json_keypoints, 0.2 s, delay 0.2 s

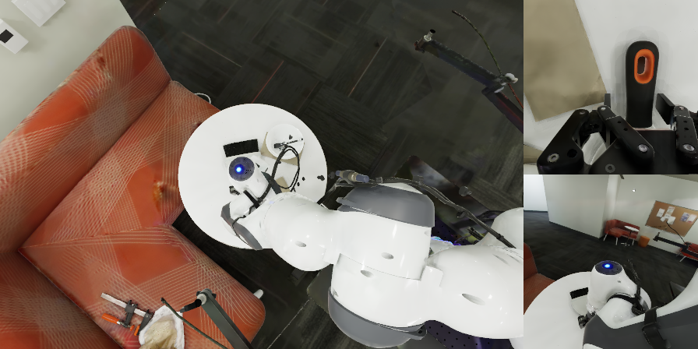R 552 140 23, -3 -2 -100, 64 77 -3, 62. Camera 414 239 998, 15 -18 -97, -77 -64 0
{"arm": {"points": [555.7, 141.5, 143.1, 526.3, 108.1, 24.4, 578.5, 171.0, 21.9]}}

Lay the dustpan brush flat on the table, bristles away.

{"arm": {"points": [558.1, 142.0, 141.1, 532.5, 111.0, 20.9, 583.5, 174.3, 21.2]}}
